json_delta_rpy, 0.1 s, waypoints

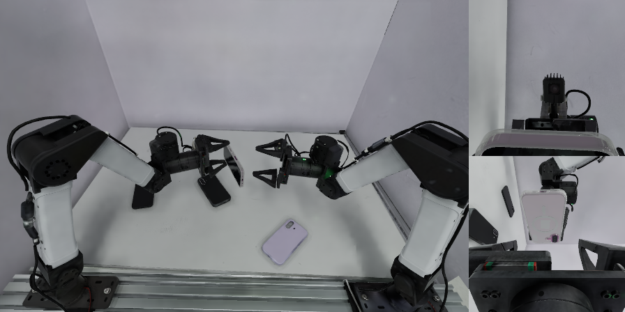R 302 -63 203, 16 99 -2, 2 1 100, 99. L 348 40 198, 36 -93 -3, 2 -2 100, 75. Camera -198 11 652, 76 0 -65, 1 -100 2

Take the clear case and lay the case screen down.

{"right": {"position": {"x": -0.9, "y": -1.1, "z": 2.7}, "rotation": {"roll": 0.0, "pitch": -0.4, "yaw": 0.3}}, "left": {"position": {"x": -0.6, "y": 0.8, "z": 5.7}, "rotation": {"roll": -0.3, "pitch": -0.5, "yaw": -0.2}, "grip": 0.50}}
